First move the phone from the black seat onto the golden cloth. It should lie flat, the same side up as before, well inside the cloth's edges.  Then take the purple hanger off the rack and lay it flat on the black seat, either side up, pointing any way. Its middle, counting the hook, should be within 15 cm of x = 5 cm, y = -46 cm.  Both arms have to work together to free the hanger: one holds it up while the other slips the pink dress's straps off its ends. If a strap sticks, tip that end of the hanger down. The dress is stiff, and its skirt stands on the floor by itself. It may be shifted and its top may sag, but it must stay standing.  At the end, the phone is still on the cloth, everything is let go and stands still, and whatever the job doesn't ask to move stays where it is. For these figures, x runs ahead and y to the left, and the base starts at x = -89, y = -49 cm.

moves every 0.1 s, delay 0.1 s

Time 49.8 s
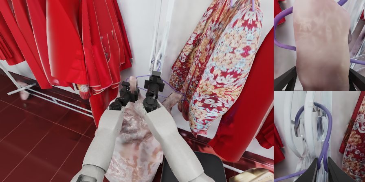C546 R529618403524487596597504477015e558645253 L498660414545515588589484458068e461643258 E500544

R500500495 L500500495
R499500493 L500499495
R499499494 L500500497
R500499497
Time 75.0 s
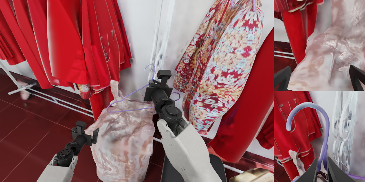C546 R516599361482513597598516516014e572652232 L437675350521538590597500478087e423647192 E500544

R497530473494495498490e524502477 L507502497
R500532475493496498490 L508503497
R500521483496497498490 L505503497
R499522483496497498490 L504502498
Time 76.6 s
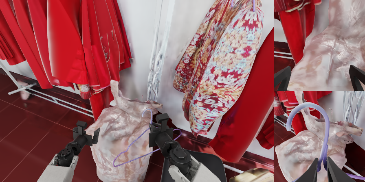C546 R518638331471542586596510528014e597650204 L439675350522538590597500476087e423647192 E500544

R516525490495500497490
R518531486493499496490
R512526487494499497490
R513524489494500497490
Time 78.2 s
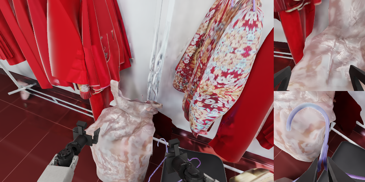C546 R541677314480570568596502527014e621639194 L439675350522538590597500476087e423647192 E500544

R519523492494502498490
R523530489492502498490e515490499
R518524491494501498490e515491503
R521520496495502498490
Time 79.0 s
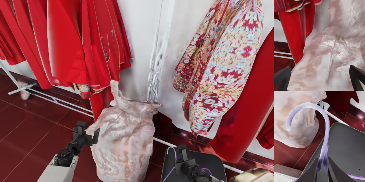C546 R556694310487581557598500522014e628634194 L439675350522538590597500476087e423647192 E500544

R521523492493501499490e517489509
R531527495492502496490
R523518499495502497490
R519517498495502499490e510493508
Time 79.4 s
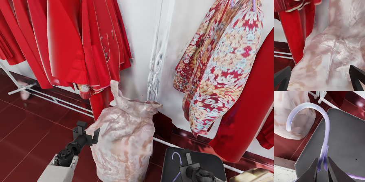C546 R565703306490587549598500520014e633631195 L439675350522538590597500476087e423647192 E500544

R521521496494502499490e512492510
R531526497493503497490
R522518498495502498490
R517518497494502499490
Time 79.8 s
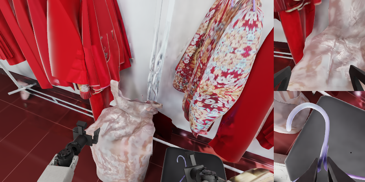C546 R573712304494591542599498517014e636629197 L439675350522538590597500476087e423647192 E500544

R520522498493502499490e508495513
R527528498492503498490e509494517
R531527504491505498490
R527528505490507501490
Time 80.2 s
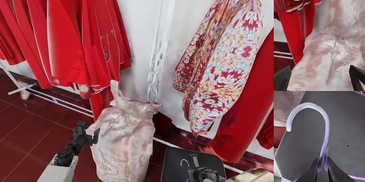C546 R581721302497595532599498514014e637628201 L439675350522538590597500476087e423647192 E500544

R521525506492507502490
R515526508491508504490e495505521
R513529509489510505490e493506527
R515522515491508503490
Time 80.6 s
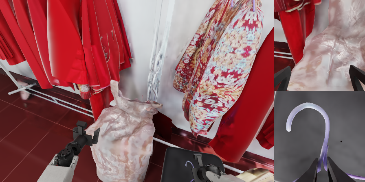C546 R590732303497598519600503504014e636630206 L439675350522538590597500476087e423647192 E500544

R512519514494507502490
R505519510495506503490
R502519506495505503490e496502521
R502514504496504502490e502497521
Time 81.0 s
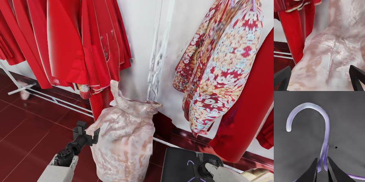C546 R595741306496599510600505494014e632633214 L439675350522538590597500476087e423647192 E500544

R502509507499502502490
R503507509
R502509503
R500508501e503496511
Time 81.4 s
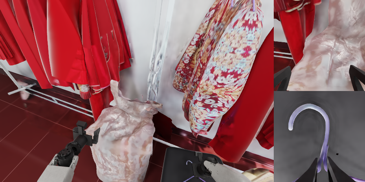C546 R596745309495599509599506492014e632632219 L439675350522538590597500476087e423647192 E500544

R496509500e504495513
R498507502
R501505507
R500503505
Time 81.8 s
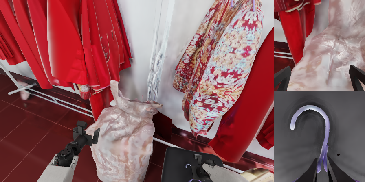C546 R596749306495600507600505493014e633631222 L439675350522538590597500476087e423647192 E500544

R497501502
R496500501e502498505
R497500501e502498505
R498499503
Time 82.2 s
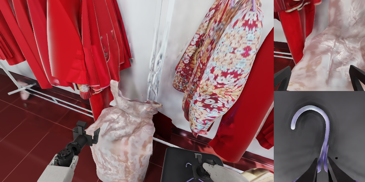C546 R596750307495600508600505492014e633631223 L439675350522538590597500476087e423647192 E500544

R498500502
R498500499
R499500500
R499503500
R499506500
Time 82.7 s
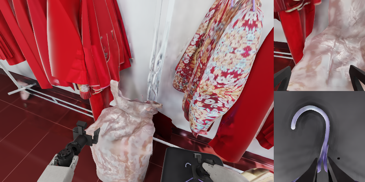C546 R595750308494600508600506492014e633631223 L439675350522538590597500476087e423647192 E500544

R500505501
R501507500
R500509499e500499508
R500500500
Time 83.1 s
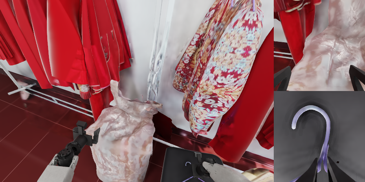C546 R596750309494599509599507492014e633631224 L439675350522538590597500476087e423647192 E500544

R500500500
hold
R501502499
R502501500500500499527
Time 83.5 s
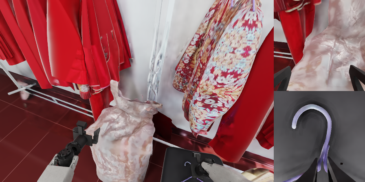C546 R594751309493599509599508492014e633631226 L439675350522538590597500476087e423647192 E500544

R502500500500500499527
R502500499500500499522
hold
hold
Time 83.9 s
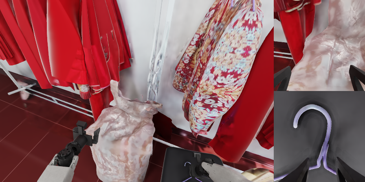C546 R595751309493599509599507491039e633631226 L439675350522538590597500476087e423647192 E500544

hold
hold
R499488498
R498474496
R495463489
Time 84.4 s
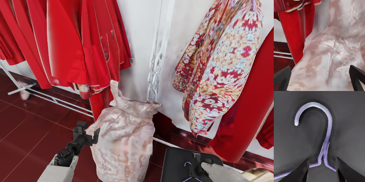C546 R593749308494599508599507492039e635630225 L439675350522538590597500476087e423647192 E500544

R500460486
R497459477
R493458472e529472484
R491456471e530469486
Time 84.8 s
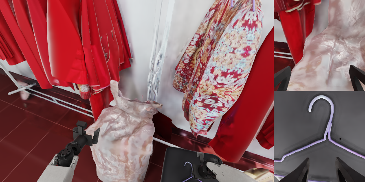C546 R591732303494599509599507491039e643623219 L439675350522538590597500476087e423647192 E500544

R495454474
R498472485
R501490494
R504501499
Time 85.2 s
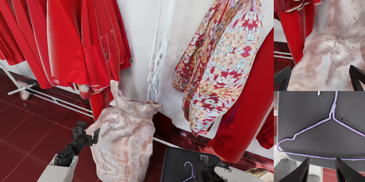C546 R589719294494599508599507492039e652613215 L439675350522538590597500476087e423647192 E500544

hold
hold
hold
hold
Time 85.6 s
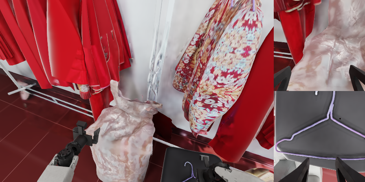C546 R590719294494599508599507492039e652613215 L439675350522538590597500476087e423647192 E500544

hold
hold
hold
hold
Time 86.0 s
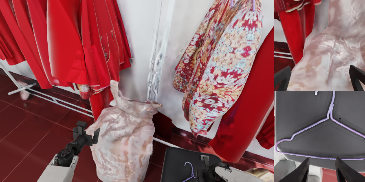C546 R590719294494599508599507492039e652613215 L439675350522538590597500476087e423647192 E500544

hold
hold
hold
hold
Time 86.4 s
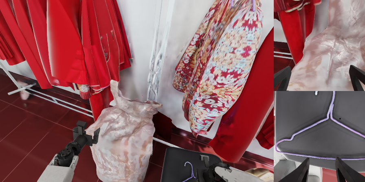C546 R590719294494599508599507492039e652613215 L439675350522538590597500476087e423647192 E500544

done
